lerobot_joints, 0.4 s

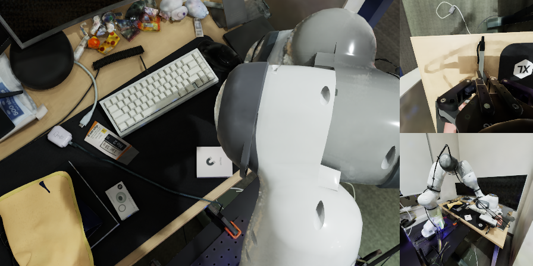R joints -47 28 -13 -126 14 154 -63, 259 -486 18, 0 0 -100, 16 99 0, 10. Camera 125 12 936, 25 -25 -93, -71 -71 0
{"j1.pos": -47.4, "j2.pos": 27.5, "j3.pos": -13.1, "j4.pos": -126.3, "j5.pos": 14.0, "j6.pos": 154.0, "j7.pos": -63.5, "grip.pos": 11}

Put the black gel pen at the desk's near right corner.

{"j1.pos": -47.4, "j2.pos": 27.3, "j3.pos": -13.2, "j4.pos": -126.6, "j5.pos": 13.9, "j6.pos": 154.2, "j7.pos": -63.5, "grip.pos": 30}
